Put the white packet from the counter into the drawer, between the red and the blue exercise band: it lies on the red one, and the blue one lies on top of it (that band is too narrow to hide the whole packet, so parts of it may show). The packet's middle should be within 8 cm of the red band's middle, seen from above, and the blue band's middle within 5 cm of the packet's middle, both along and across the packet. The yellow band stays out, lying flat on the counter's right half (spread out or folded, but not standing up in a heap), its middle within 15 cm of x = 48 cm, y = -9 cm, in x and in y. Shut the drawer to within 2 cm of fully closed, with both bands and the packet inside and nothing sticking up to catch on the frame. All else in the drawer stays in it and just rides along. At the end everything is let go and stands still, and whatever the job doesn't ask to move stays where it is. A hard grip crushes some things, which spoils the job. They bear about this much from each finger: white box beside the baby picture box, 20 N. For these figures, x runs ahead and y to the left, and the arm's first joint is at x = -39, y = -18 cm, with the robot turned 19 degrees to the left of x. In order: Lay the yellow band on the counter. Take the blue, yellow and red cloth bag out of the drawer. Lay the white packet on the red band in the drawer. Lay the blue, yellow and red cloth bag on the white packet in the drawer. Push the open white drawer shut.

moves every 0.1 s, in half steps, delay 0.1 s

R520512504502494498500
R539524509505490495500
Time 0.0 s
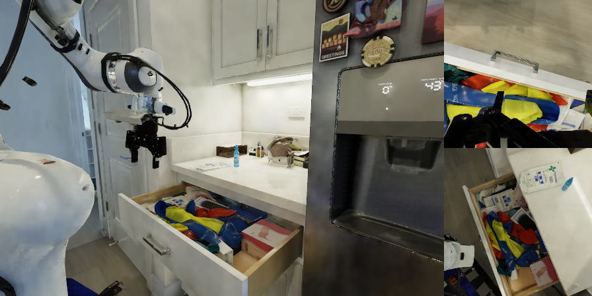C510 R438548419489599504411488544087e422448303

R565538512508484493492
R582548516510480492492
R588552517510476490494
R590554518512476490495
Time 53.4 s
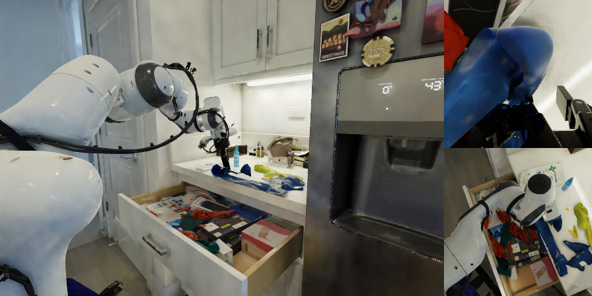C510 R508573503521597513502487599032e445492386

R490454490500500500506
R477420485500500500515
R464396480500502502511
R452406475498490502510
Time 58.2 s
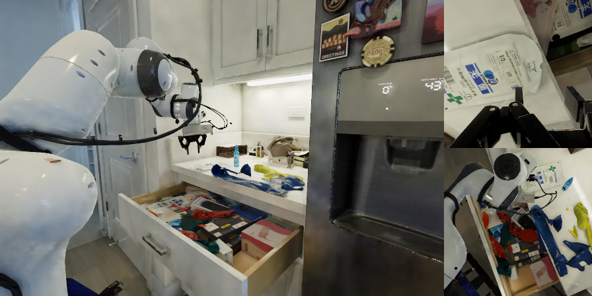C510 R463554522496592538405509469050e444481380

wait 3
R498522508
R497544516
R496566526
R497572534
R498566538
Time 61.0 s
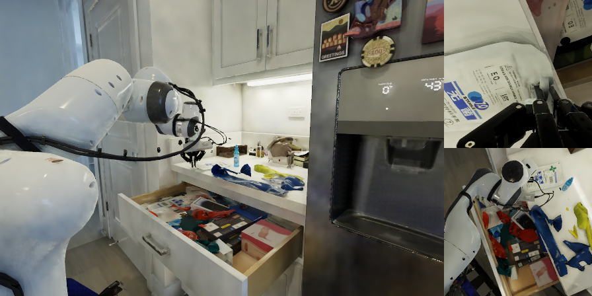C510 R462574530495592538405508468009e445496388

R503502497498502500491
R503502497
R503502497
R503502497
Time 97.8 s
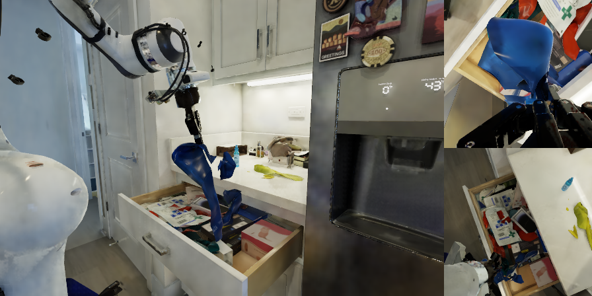C510 R483528418521597509502490599009e423448303

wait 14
R487516513
R472530526
R456546543
R442560559
R443564565
R441564571
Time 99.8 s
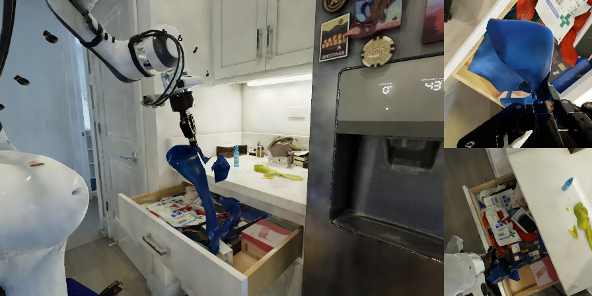C510 R476533423521597508502491600009e423448306

R443562573
R440558577
R458542562
R457538566
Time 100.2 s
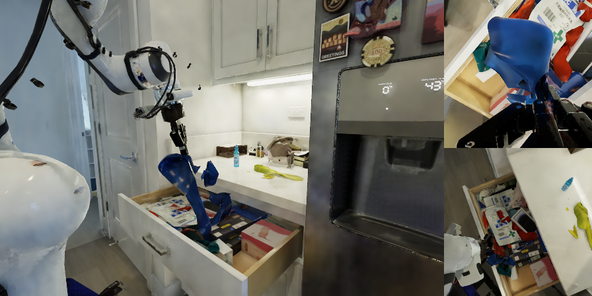C510 R467541431521597508501491600009e425447313

R453538572
R443542580
R454538568
R452542569
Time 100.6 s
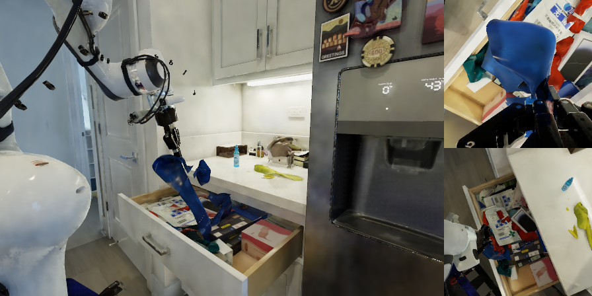C510 R459543439522597509501491600009e426447319

R451544573
R443546580
R454540568
R452544569
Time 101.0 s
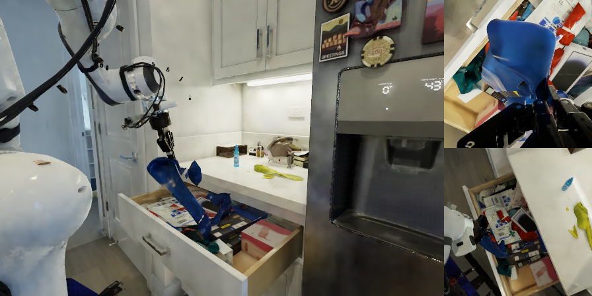C510 R452547446522597508501491600009e428448326

R449548573
R441554579
R450548567
R450554567
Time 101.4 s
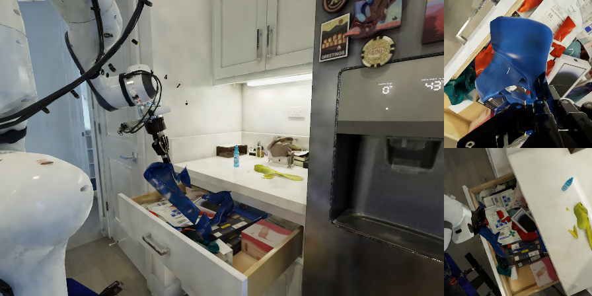C510 R446552453522597508501491600009e430449334

R450560569
R442568575
R451556563
R451562565
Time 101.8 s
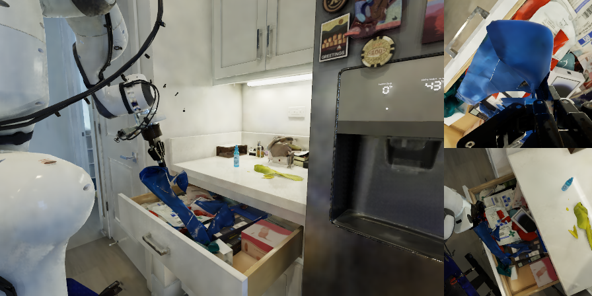C510 R440559460522597508502492600009e431452343

R453566565
R448574568
R446584570
R446592570
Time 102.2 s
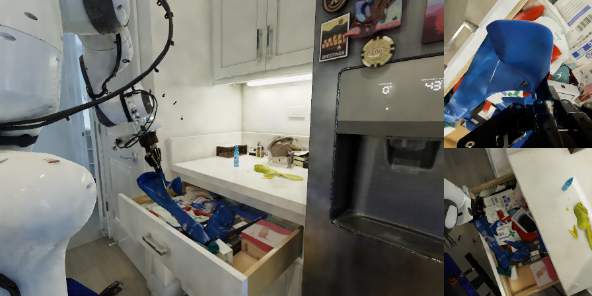C510 R434567466523597508502492600009e433456352

R450592567
R457594566
R461596567
R466586562
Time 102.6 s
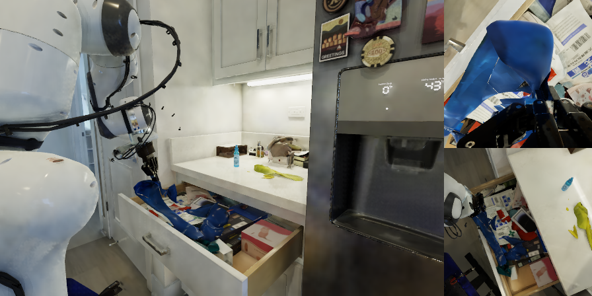C510 R428579473522597508501492600009e433462362

R471590565
R475592568
R476580560503502503491
R480580563503502503491
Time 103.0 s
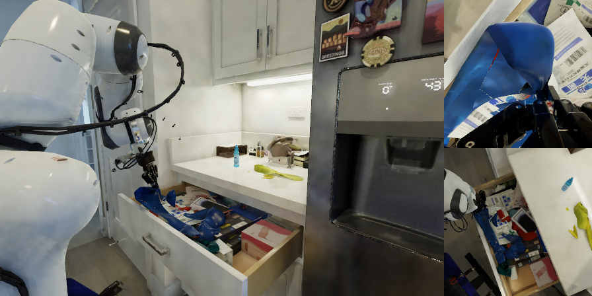C510 R426589480523597508501492600009e433469371

R484576562505502503491
R489570559505502503491
R490564553505502503491
R491558549
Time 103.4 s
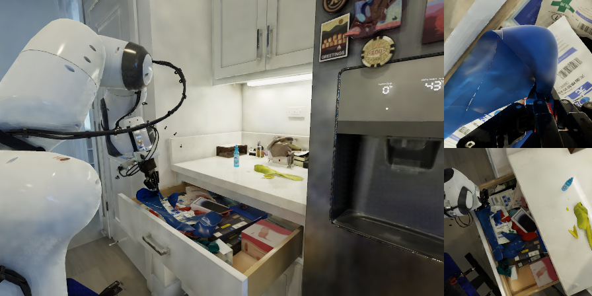C510 R426597486522597508502492600009e433476378

R492552543
R492544537
R491538533
R492536529
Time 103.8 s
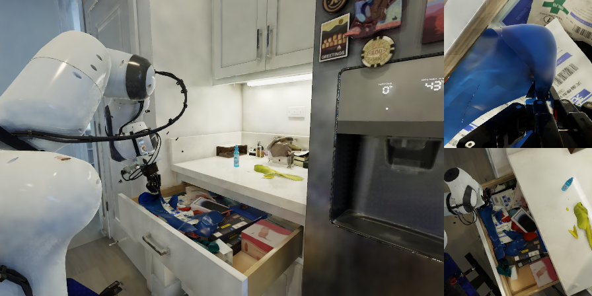C510 R427601489522597508502492600009e433481381

R490534526
R490536526
R492536527
R492532525
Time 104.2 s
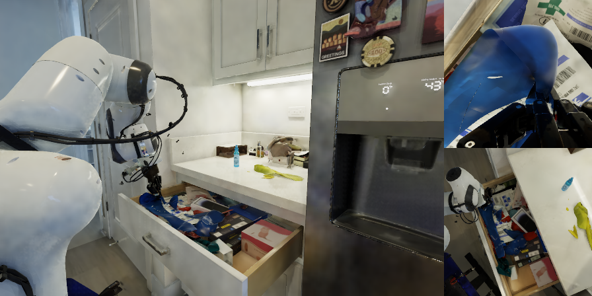C510 R427604491522597508503492600009e433483383

R491528521
R492522519
R490520516
R490518516
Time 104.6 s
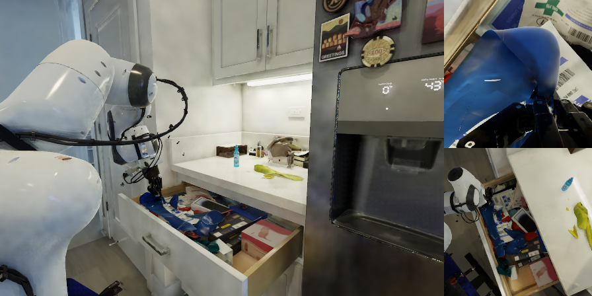C510 R427605492522597508503492600009e433485384

R491518514
R491518512
R494514509
R497508505
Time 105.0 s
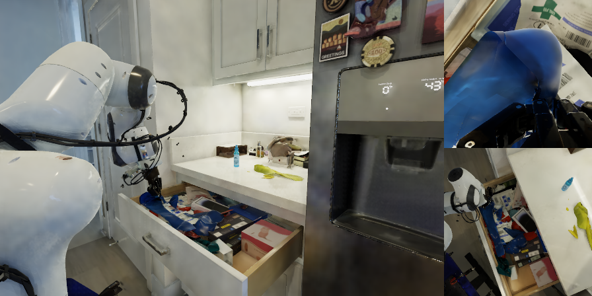C510 R426607493521597509502490600009e433486385

R497502503
hold
hold
R498500498500500500523
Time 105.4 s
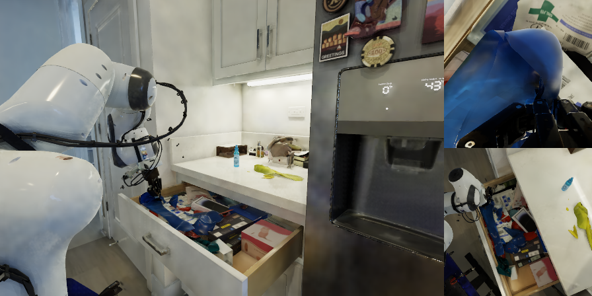C510 R426607494521597510502490599009e432486385

R500500498500500500523
R500500498498500500522
R501500496498502500512
R503498497
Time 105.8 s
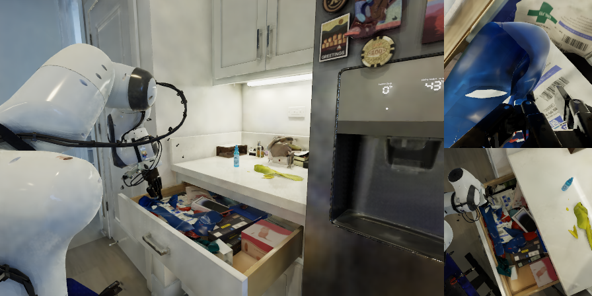C510 R425607494521597510502489599032e432486385

R503498495
R503498495
R503498495
R501498494
R501498494
R501498494
R501498496
hold
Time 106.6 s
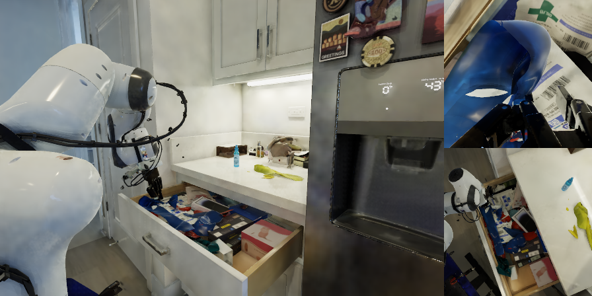C510 R426607494521597509503490599031e432486385

hold
hold
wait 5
R495476495
R492454490
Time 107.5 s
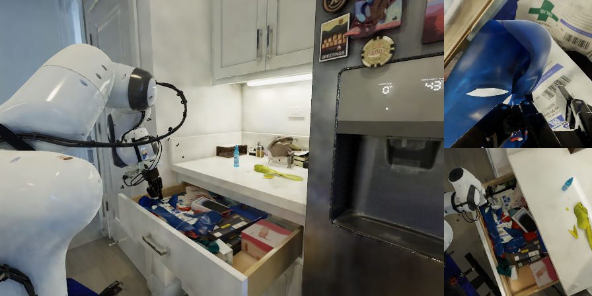C510 R426607494521597509503490599031e432486384

R487422477500498500511
R483398464500498500511
R480404442499486494505
R482420424497474485500
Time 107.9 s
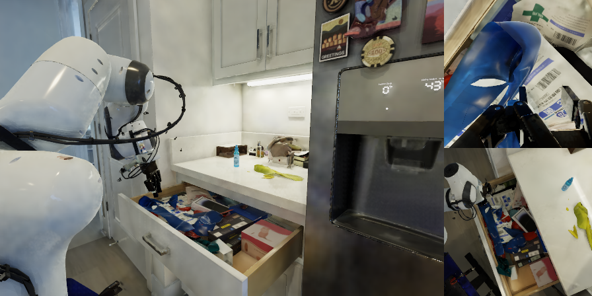C510 R423595493522597510504489599042e431480381

R480446405495462478492
R482466396496456472494
R483478390496452471490
R486482388496450471494
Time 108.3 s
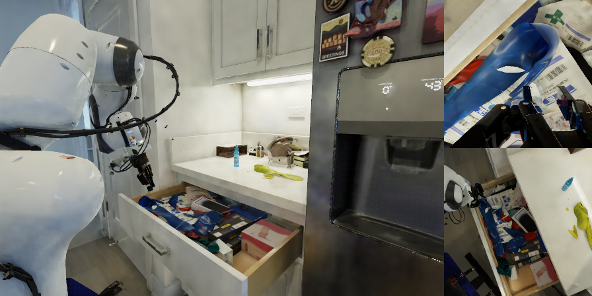C510 R419588482531594512486492599032e428471373

R485482390498448473490
R485482394500448473494
R484490398502448474490
R481500400501448476494
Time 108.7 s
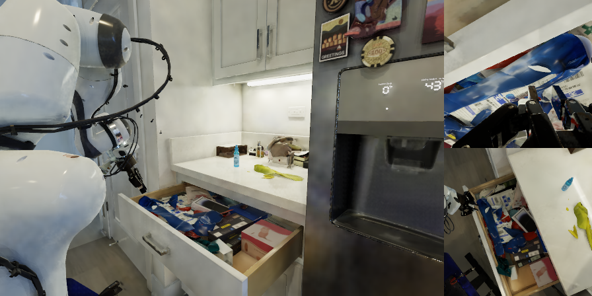C510 R415586469542589518464498593020e424464364

R479518401507448477489
R477532401513450480493
R482530422511464488495
R484542425511464488492
